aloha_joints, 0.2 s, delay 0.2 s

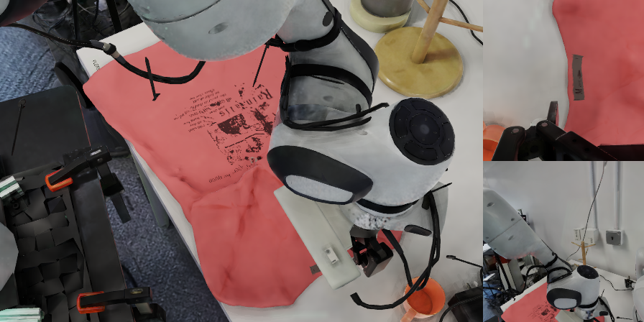R joints -6 28 -9 -126 21 148 -43, 511 -132 74, -5 13 -99, -17 98 13, 87. Camera 267 -405 889, 16 47 -87, 94 -33 0
[-0.112, 0.497, -0.151, -2.195, 0.369, 2.579, -0.743, 1.00]

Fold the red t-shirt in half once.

[-0.130, 0.512, -0.137, -2.167, 0.393, 2.570, -0.774, 1.00]
